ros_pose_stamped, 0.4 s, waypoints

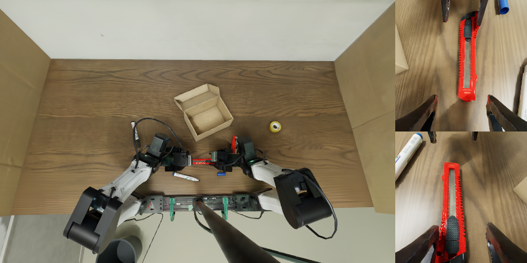R 193 -64 34, 13 81 -58, 99 -6 14, 44. L 188 59 51, 10 -68 -73, -99 0 -13, 45. Camera 38 33 903, 32 -4 -95, -1 -100 3
right_pose: {position: {x: 0.1928, y: -0.0642, z: 0.0336}, orientation: {x: -0.624, y: -0.632, z: -0.375, w: 0.265}}
right_gripper: {position: 0.0440}
left_pose: {position: {x: 0.1879, y: 0.0592, z: 0.0510}, orientation: {x: 0.641, y: -0.673, z: 0.301, w: 0.214}}
left_gripper: {position: 0.0448}

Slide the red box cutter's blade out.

right_pose: {position: {x: 0.1863, y: -0.0522, z: 0.0333}, orientation: {x: -0.615, y: -0.619, z: -0.360, w: 0.330}}
right_gripper: {position: 0.0447}
left_pose: {position: {x: 0.1879, y: 0.0573, z: 0.0531}, orientation: {x: 0.638, y: -0.673, z: 0.304, w: 0.219}}
left_gripper: {position: 0.0449}
